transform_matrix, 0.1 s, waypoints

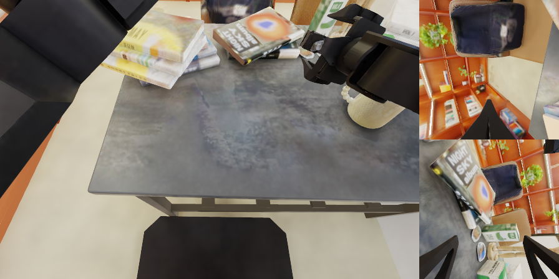R 588 -201 141, 92 21 -32, 37 -28 88, 83. L 828 -9 205, 87 -6 -50, -50 4 -87, 0. Base. Camera 216 26 387, 47 0 -88, 1 -100 0
right matrix: -0.096 0.368 0.925 0.588 0.935 -0.285 0.211 -0.201 0.341 0.885 -0.317 0.141; gripper: 0.083
left matrix: -0.073 -0.496 0.865 0.828 -0.997 0.035 -0.064 -0.009 0.001 -0.868 -0.497 0.205; gripper: 0.000
base: 0.000 0.000 0.000

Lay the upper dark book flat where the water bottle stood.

right matrix: -0.221 0.341 0.914 0.607 0.955 -0.113 0.274 -0.150 0.197 0.933 -0.301 0.111; gripper: 0.084
left matrix: -0.076 -0.491 0.868 0.828 -0.997 0.028 -0.071 -0.010 0.010 -0.871 -0.491 0.206
base: 0.000 0.000 0.001
